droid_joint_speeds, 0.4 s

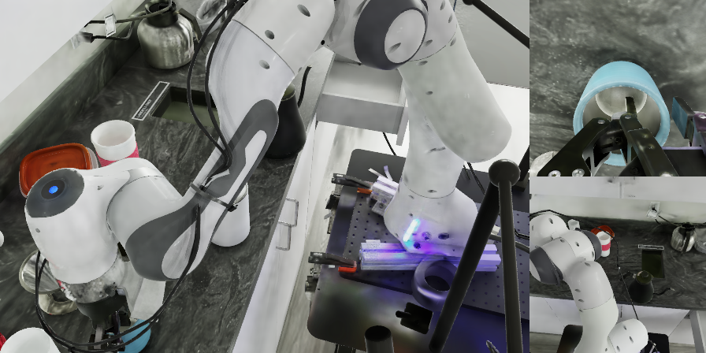R joints 33 33 18 -94 -12 124 37, 461 500 72, -1 -2 -100, -27 96 -1, 40. Camera 121 816 830, 20 -68 -70, -96 -28 0

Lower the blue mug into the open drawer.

[0.01, 0.00, 0.00, 0.01, -0.01, -0.01, 0.02, 1.00]
